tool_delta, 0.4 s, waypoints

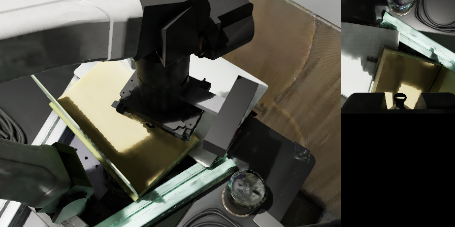R -43 456 238, 2 100 0, -47 1 -88, 11. Camera 586, 1 89 46, 100 -1 0

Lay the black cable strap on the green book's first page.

R475496520497497530496
